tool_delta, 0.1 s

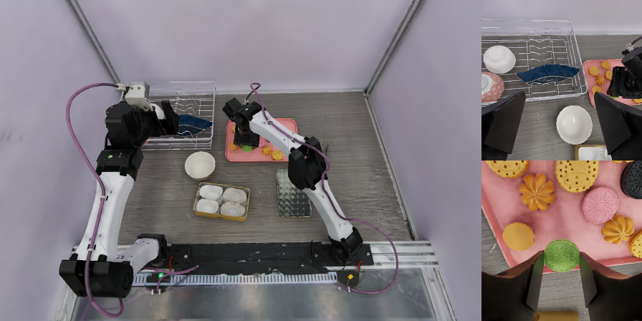R 7 890 588, 7 93 37, 99 -1 -15, 43. L -254 622 522, 17 29 94, 98 -14 -13, 90. Camera 944, -2 86 50, 100 2 0

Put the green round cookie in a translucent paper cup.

R487503437500500500488 L500500500
